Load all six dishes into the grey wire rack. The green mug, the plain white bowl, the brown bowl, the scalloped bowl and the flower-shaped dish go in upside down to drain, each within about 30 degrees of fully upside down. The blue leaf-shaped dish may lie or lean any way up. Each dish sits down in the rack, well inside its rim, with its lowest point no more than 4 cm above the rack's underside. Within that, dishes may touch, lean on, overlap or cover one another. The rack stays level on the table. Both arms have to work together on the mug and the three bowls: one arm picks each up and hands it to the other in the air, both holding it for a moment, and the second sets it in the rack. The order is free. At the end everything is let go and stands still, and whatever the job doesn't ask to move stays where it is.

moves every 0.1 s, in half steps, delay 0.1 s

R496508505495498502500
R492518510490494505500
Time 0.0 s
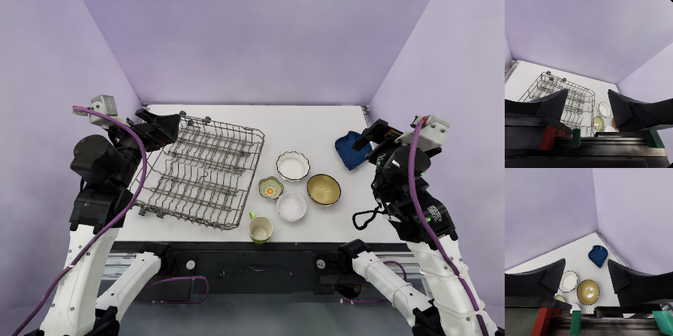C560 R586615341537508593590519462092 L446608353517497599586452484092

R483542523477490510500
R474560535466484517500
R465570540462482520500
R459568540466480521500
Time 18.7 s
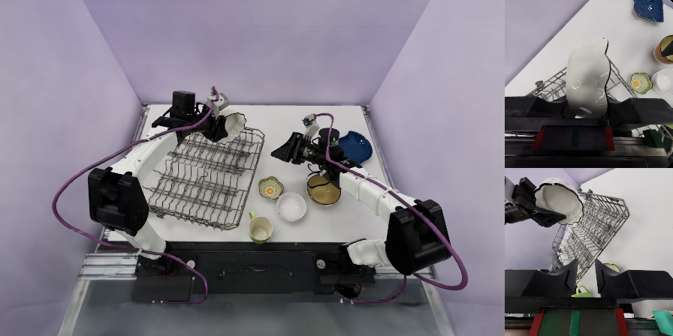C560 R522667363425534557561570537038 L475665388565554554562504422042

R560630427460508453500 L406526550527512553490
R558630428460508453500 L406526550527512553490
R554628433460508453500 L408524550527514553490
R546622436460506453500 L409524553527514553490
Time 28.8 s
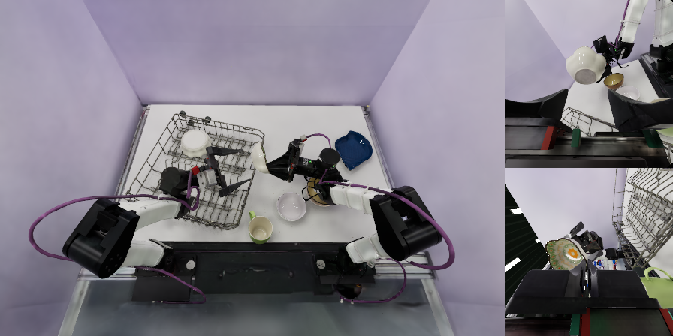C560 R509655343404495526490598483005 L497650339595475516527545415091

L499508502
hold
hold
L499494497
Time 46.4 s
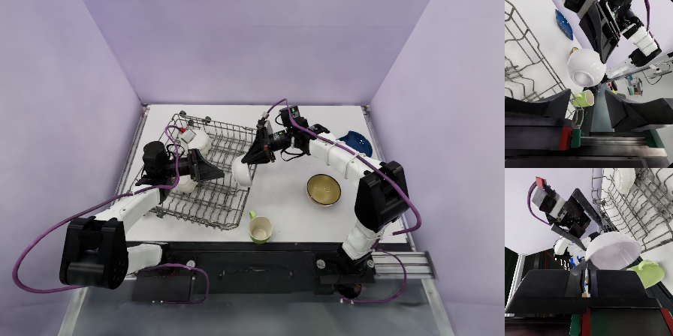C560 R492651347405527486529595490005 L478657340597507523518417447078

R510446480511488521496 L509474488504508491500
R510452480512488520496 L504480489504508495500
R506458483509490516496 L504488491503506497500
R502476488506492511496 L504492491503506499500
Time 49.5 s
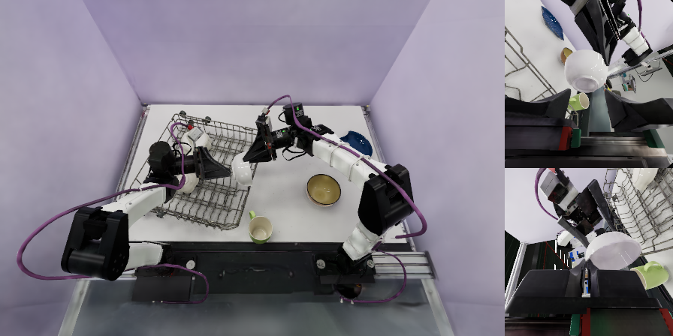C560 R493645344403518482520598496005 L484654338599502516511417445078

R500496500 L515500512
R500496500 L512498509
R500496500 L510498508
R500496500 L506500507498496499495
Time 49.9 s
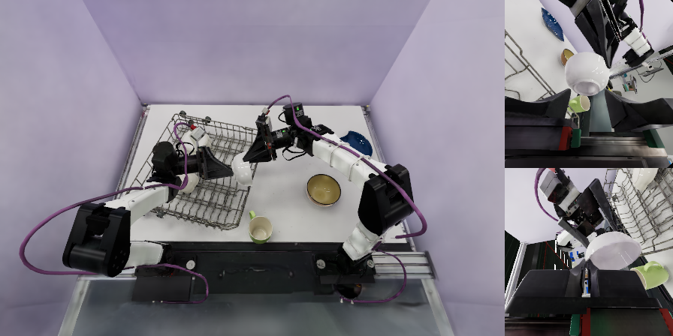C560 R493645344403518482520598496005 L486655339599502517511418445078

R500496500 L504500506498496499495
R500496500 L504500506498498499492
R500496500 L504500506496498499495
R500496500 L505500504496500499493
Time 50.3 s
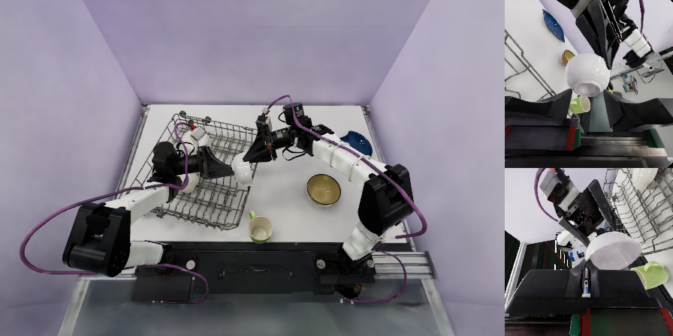C560 R493645344403518482520598496005 L486654340598501518511418445070

R500496500 L505500504
R500496500 L504500501500500500494
L504498501
L504498501502500501492
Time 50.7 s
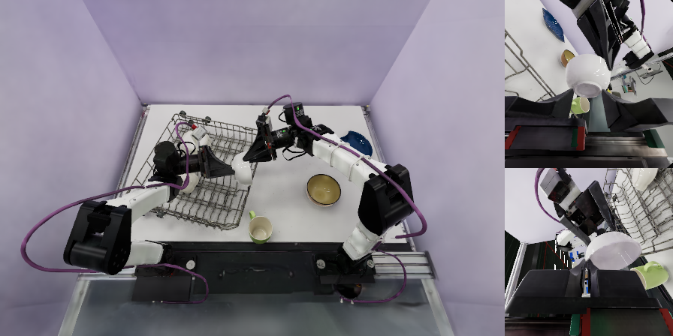C560 R493645344403518482519598496005 L487655340598501518511416446064

L503500499502500501493
L503500499502500501484
L503502499500500500485
L503502499500500500486
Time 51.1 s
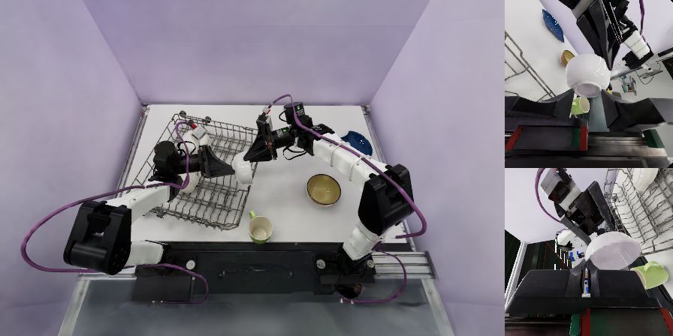C560 R494644345403518482519598496005 L487654340598501518511417446062

L503502499500500500487
L503502499500500500487
L503502499500500500487
L501502498
L499502497
L496502499
L494502498
L494502498
L494502498
L494502498
L496502499
L496502499
L496502499
L496502499
L496502499
L497502497
L499502497
L499502497
L499502497
L499502497
L499502497
hold
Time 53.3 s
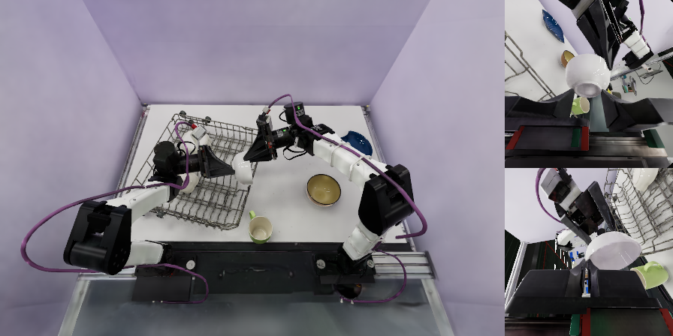C560 R494644345403518482519598496005 L487654340598501518511417445061

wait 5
R500500500498502499534
R500500500498502499534
R500500500500500500529
R501502496 L500494500
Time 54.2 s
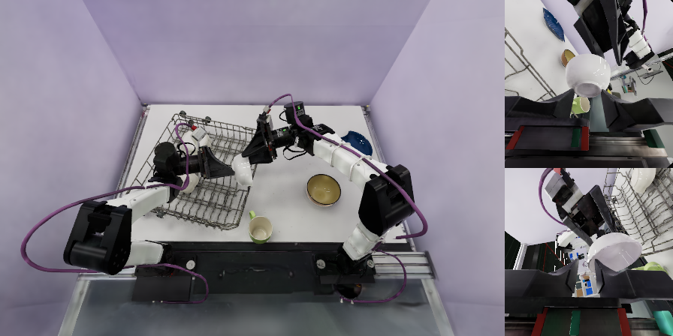C560 R493644345403519484520598496037 L487655340598502518511416447061

R501504496 L501492503
R501504496 L502492501
R501504496 L502492501
R508504497 L499492502
R511502498 L499492502
R528498500 L494494500
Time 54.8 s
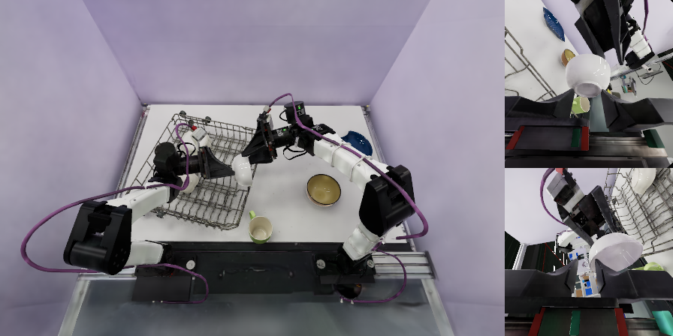C560 R493644345403519484519598497038 L487655340598502518511416447061

R542496503496498499500 L488496498
R562494507502502490500 L469500497502492505490
R574494507505504482500 L450506496502482511490
R582506497509504471500 L429518496502470522490
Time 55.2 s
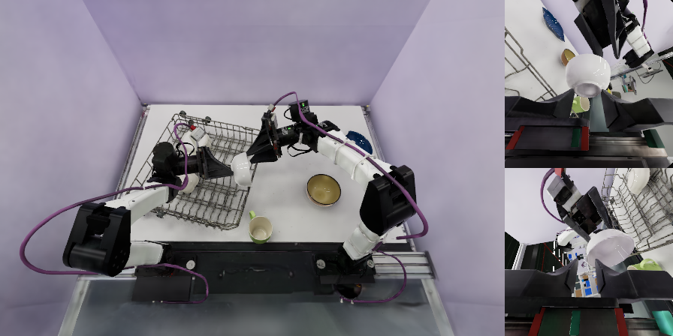C560 R498643347403521485521598498038 L485654339598502519512417445061

R586528488508506462500 L419536495497466531490
R585554479507508453500 L412558501488464538490
R587568475507508449500 L411570509479462543490
R583570474509506448500 L409566514478466547490
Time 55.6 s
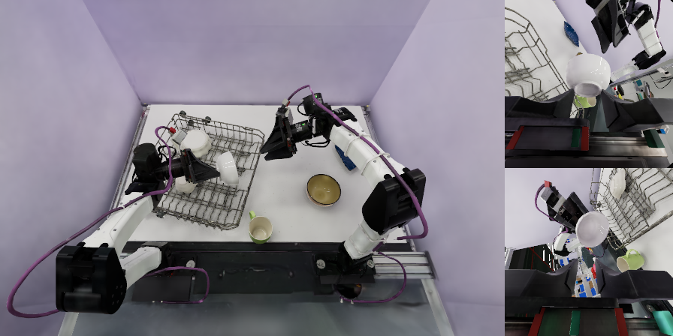C560 R509645348407535491535594504038 L473655339593512535531423445061

R581566478511504449500 L408558512478472552490
R581568479512502447500 L408554505477480553490
R581570479510502446500 L408554501475484555490
R581574478508500445500 L406560498471490553490
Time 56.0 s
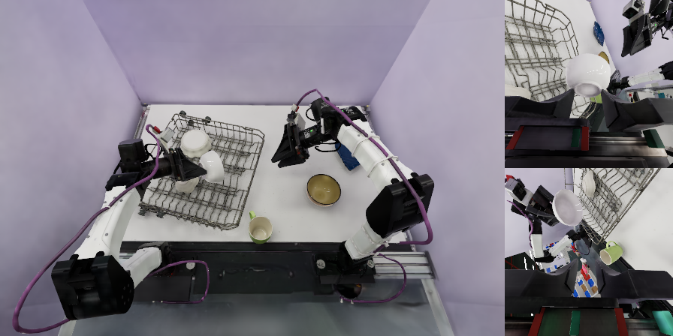C560 R519652346416555497555583509038 L460659344580534549557431455061

R584576476506500445500 L406560494468492554490
R585582475504498444500 L405552491467498552490
R586588471501498442500 L405544491467500552490
R586590471499498442500 L403540491465504551490
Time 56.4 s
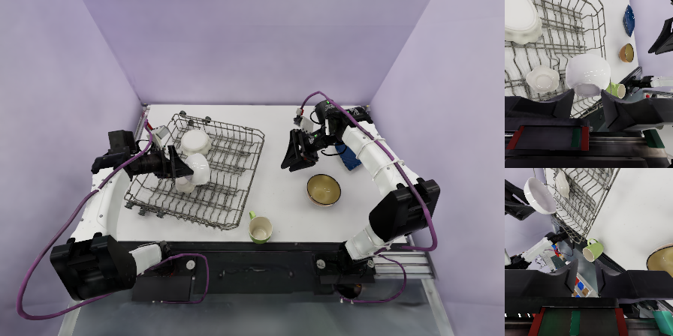C560 R528659345431572503572568515038 L446665346565559548576444466061

R588590472496498443500 L404538489464506550490
R588588472496496443500 L405538485462506548490
R587586473496496443500 L403538484461508547490
R585588473497494441500 L403540480461508547490
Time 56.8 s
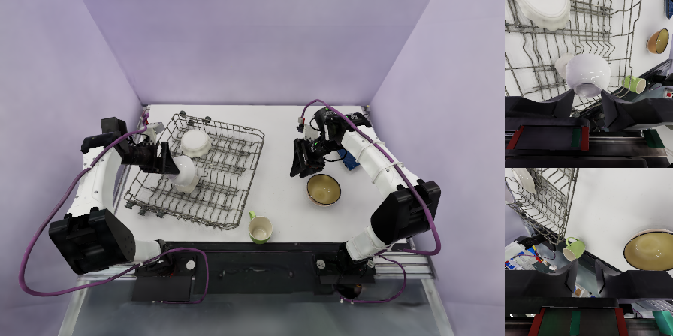C560 R538670344449586504585549518038 L432669348549578539587461470061

R583586474497494441500 L401540479459508546490
R572582478498492444500 L406544477459508544490
R560574484498490448500 L418544475461508541490
R547560488499492457500 L435538475466508534490
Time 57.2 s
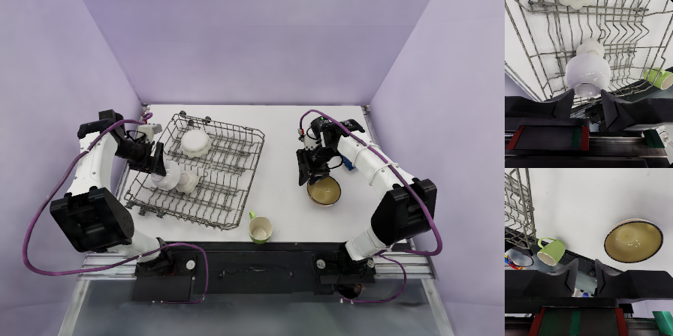C560 R547679342471596504594528520038 L419674349531592526593477471061

R540556490499494459500 L450536474467506530490
R535554488496494460500 L461534479470506529490
R533554487493496461500 L469534480470506527490
R528550487491498467500 L477530481472506522490
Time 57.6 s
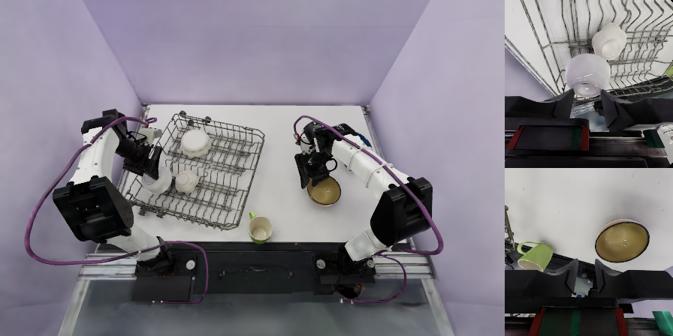C560 R550683342485599507596513525038 L411679348517597516595489471061

R529548485491500469500 L483526483475504520490
R527546485491500467500 L487524484476504519490
R526544482489500466500 L489524483476504519490
R524544481489502466500 L491526484476502519490
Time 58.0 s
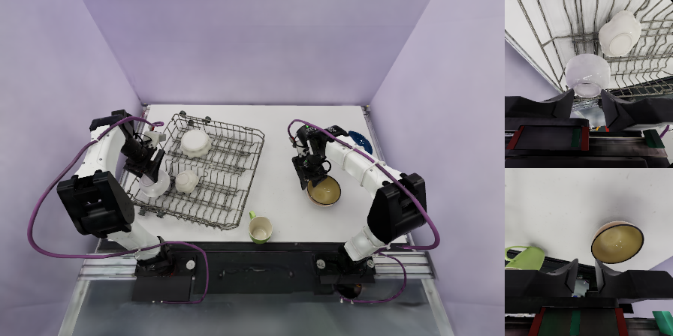C560 R550686342495600507596503529038 L409683347508599509595496468061

R526542482489504468500 L491524484479500516490
R528536483491504469500 L493522485482498513490
R526530482491504473500 L493518485484496509490
R526526482491504477500 L496516483485496505490
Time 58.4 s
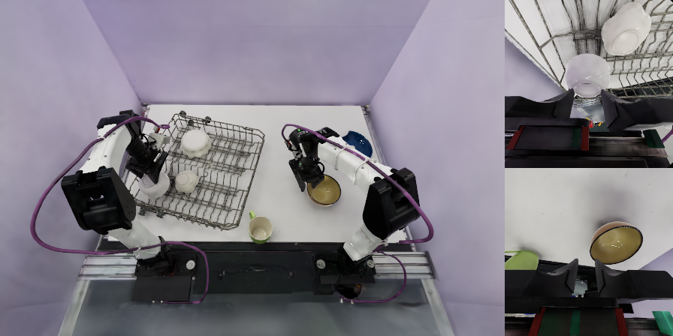C560 R550689342503600507595495530038 L409684347502600505594500465061

R524522483492506482500 L496516481486496503490
R524522481491506484500 L498516482486496503490
R522522481491506486500 L498514482486496503490
R522522481491504486500 L499514480486496503490
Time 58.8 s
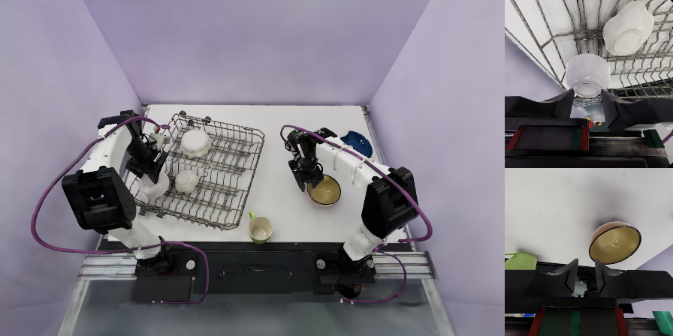C560 R551690342506600507595492530038 L408685347501600504594501465061

R520520482490504488500 L500514483487496501490
R517516483491502490500 L499510485489496500490
R511506489494502493500 L501506485492498499490
R505500491 L503502486494500500490
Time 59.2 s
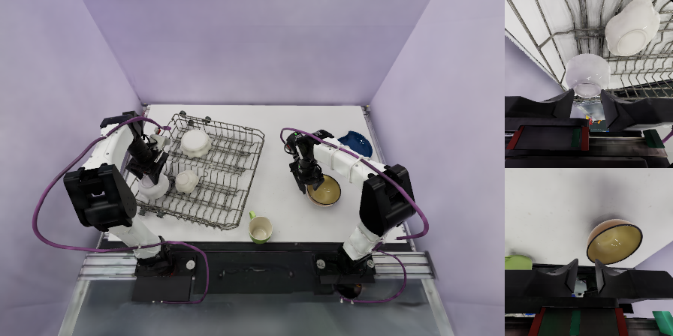C560 R553693341511599504595488528038 L408686347499600501594501467061

R502498494 L502500488
R501498496 L501500492
L502500494
hold
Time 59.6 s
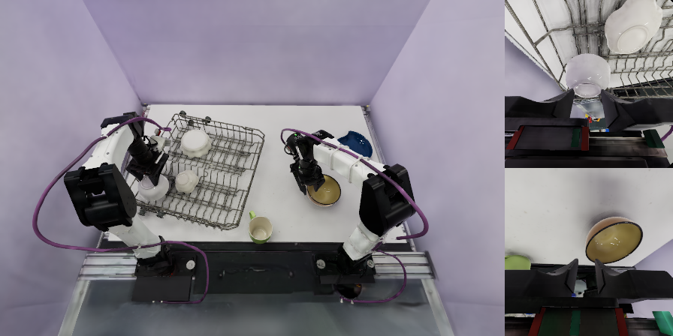C560 R554693340512599503595487528038 L408686346499600499594500467061

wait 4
R500512500 L499508497
R504526501 L497516492
R506544500 L497536492
R509558505 L494548498
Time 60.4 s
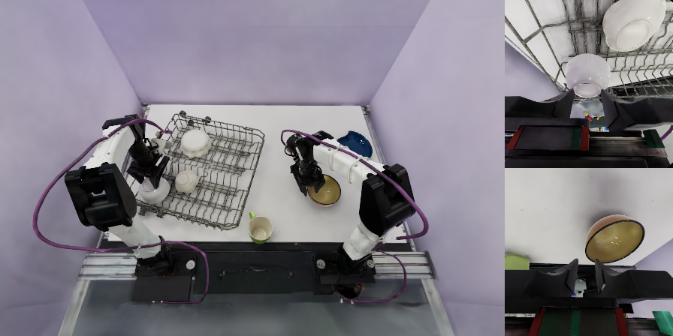C560 R554694339513599501595487528038 L409689343500600495594499467061

R506560513 L494550510510500502490
R503554520507498505500 L493546519512500502490
R500540523509498505500 L493532519512500502490
R500528523509498505500 L492522521512500502490
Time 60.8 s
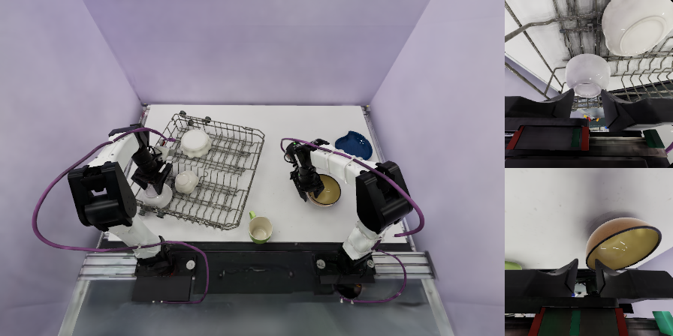C560 R555702337514599499595487528038 L409696341500600494594498467061

R498518521507498505462 L492512521510500502490
R500512517505498504462 L494512517508500501490
R501510513503498503475 L494512517508500501518
R500510511503500503494 L494512517508500501518
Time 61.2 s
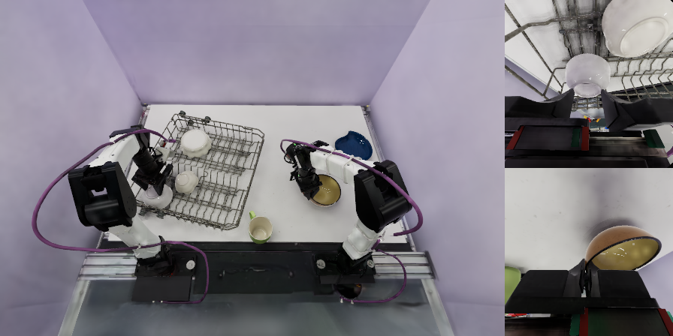C560 R555704339514599501595487529007 L409697341500600494594498467061

R500510511503500503494 L493512519508500501516
R500510511503500503494 L493506519508500501500
R500504511 L495498513506500500500
R500498511 L495492507
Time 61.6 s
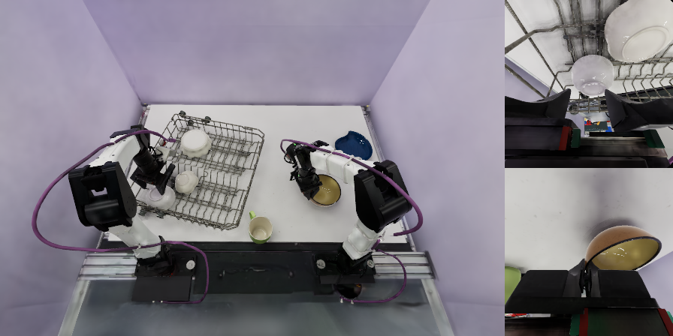C560 R555704339513599501595487529007 L409698343499600498594500467078

R498482510 L499472502504498495500
R496464509504500506494 L502454501506498490500
R488440510503500514494 L519436501515494478500
R477416510504502523494 L537418504523490468500
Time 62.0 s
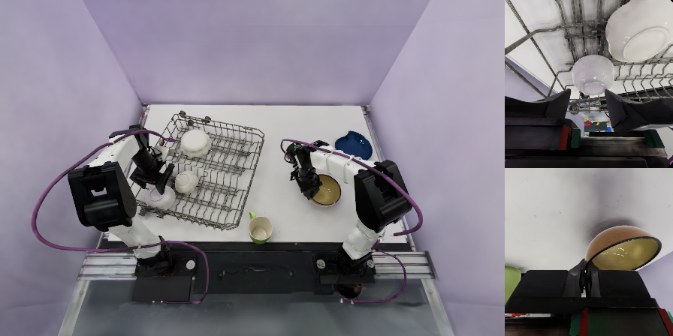C560 R555704339513599501595487529007 L408697343501600498595499468078

R461394513505504536494 L559412503529488458500
R449382510506504545494 L573414500531486452500
R439382502505504549494 L584424500529484447500
R433388496502502552494 L591432498528482444500
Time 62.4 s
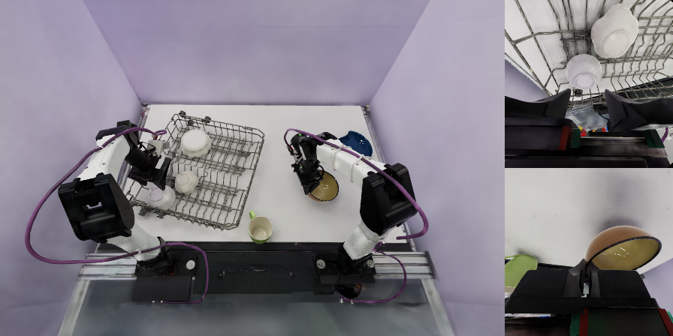C560 R551695341498600501597501526007 L414688343516598511595488472078

R426394493499502553494 L596440494524482443500
R422396492498502555494 L600446489521484440500
R419394495498504555494 L602448492522484438500
R413392497499504558494 L601446494522484438500
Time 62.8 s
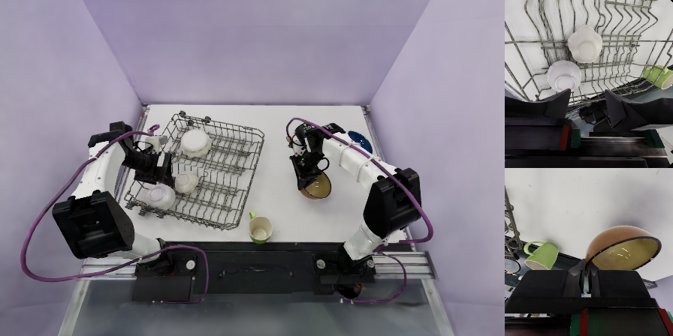C560 R542685341478598498594522524007 L426681342536590523592469477078

R411390498499506559494 L599444499524484436500
R408390499499506559494 L597440503524484436500
R407390497498506561494 L597436505522486436500
R405388498497504563494 L597434505521490435500
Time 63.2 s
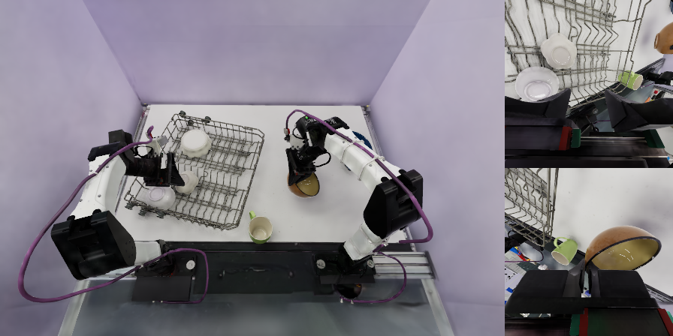C560 R532677341458591496588542522007 L438676340554577534584449481078

R402386499497504565494 L597432505517492434505
R397380506498502568494 L597430503516496431505
R394378509500500568494 L597428503511500431505
R390376507499498570494 L594424502509502431500
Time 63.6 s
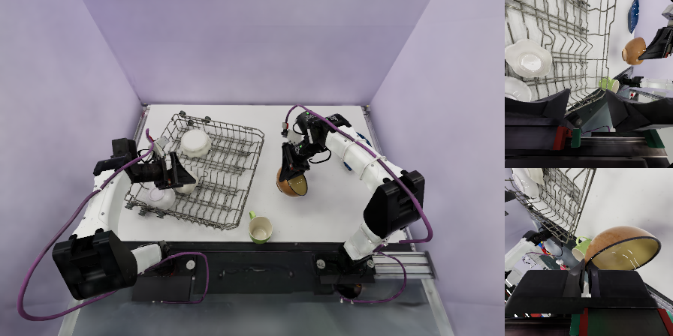C560 R523669341440580494578560516007 L450670339569559541569430484082

R388378506497496570494 L594422502507506432500
R391376505494496571494 L590422500504510433500
R414392506497496559494 L565430503504510450500
R422392507499494559494 L560432506503514454500
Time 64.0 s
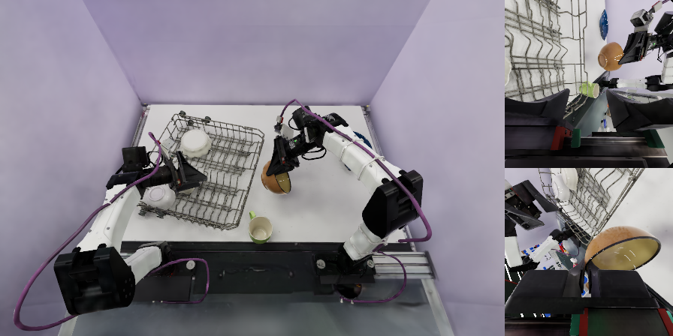C560 R512662342424564492564576512007 L462665338582539541548413485083

R430394503499492558494 L555436506501514458500
R435402501499492553494 L554448499500516461500
R439408496498488555494 L550454498497520463500
R448416491497488552494 L540456502496520466500
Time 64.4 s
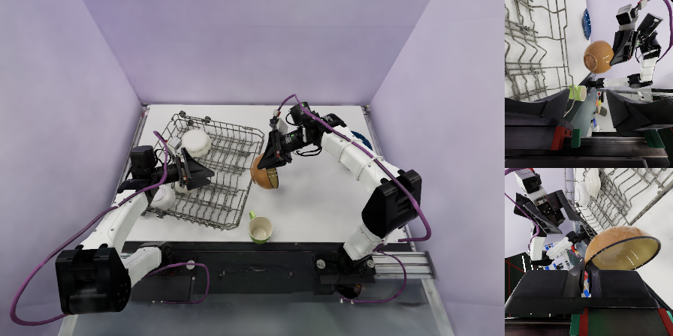C560 R505655344414551493551586509007 L469660339589525538532406487083

R454424487496486550494 L535462503497520469500
R463426486498486544494 L530468499499518476500
R465422485500484545494 L526468495500520477500
R470422484501484548494 L524470494498520478500
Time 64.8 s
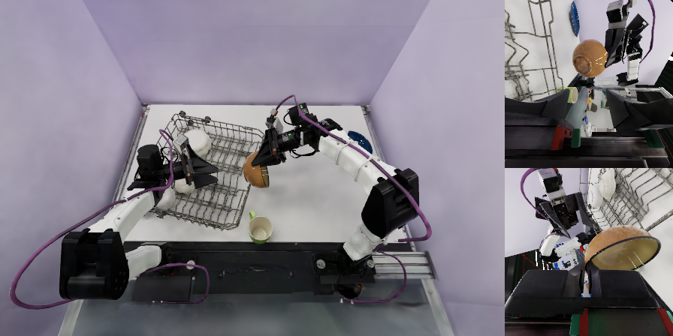C560 R500652345409540492539592505007 L474658340594515532519402491083

R470424482499484547494 L524476494496522477500
R476426480501484543494 L520478493496520481500
R478418479505482543494 L516476491500520483500
R481416478508482541494 L515474489503518486500
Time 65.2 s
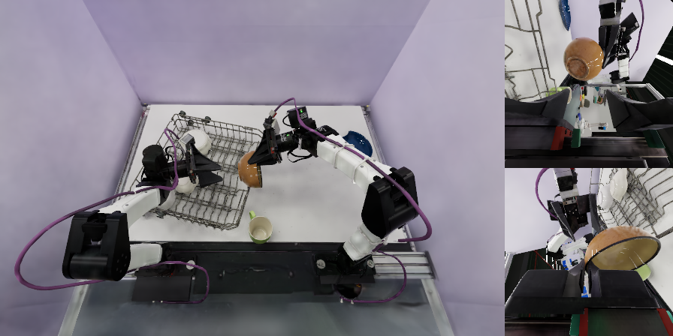C560 R497652346405529491529596500007 L476657341596508525509400496083

R486422475510482536494 L511480489504516489500
R491428473511482528494 L509484488505512493500
R496430473512482524494 L504486489506508496500
R496434473514482520494 L504490489505506498500
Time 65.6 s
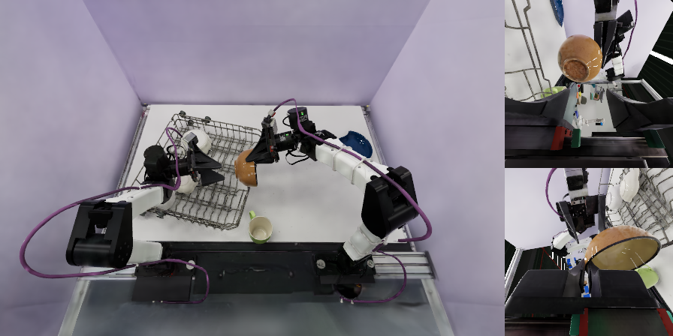C560 R495650347403521490521598498007 L477655341598503521504400497083

R498436471514484520494 L504492491504506500500
R497442473513484518494 L504494491504506500500
R500448478513488516494 L503494493504506500500
R503458486511492511494 L502494494
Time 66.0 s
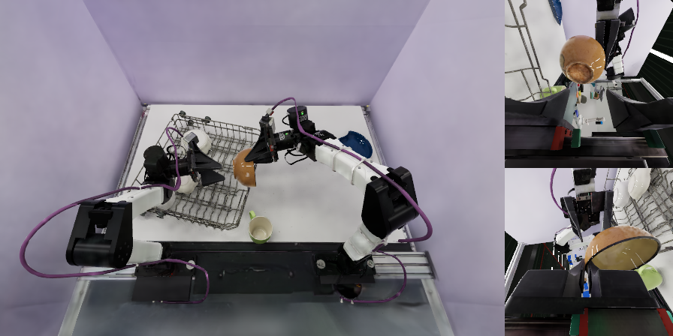C560 R495646345402516486517599501007 L478655340598502519503400496083

R502472494508496507494 L501496498
R502486501
R498496506
R499500508
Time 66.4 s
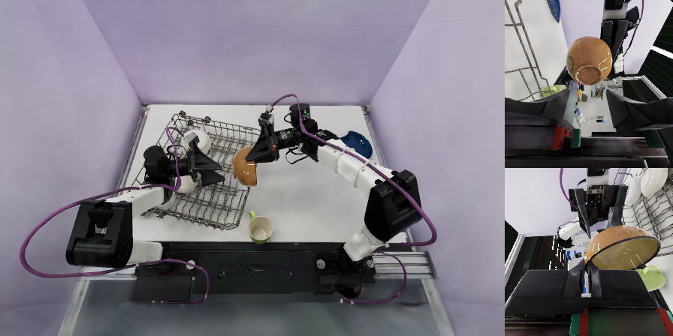C560 R495642342402512483512599505007 L478654339598502518503400494083

R499502508
R499504508
R500506506
R500508506
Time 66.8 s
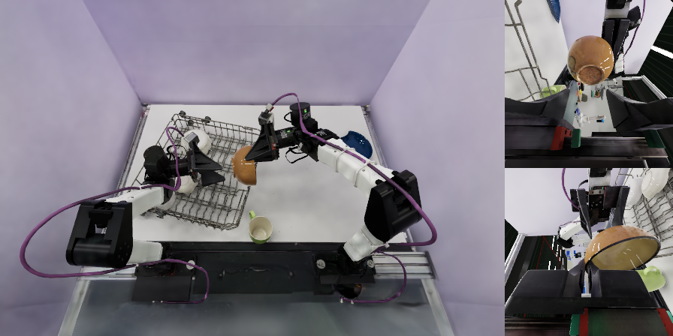C560 R495641343402512483511599506007 L478654339598502518503400494083

R500508506
R500508506
R500508506
R500508506
R500508504
R499506504
R499506502
R499506502
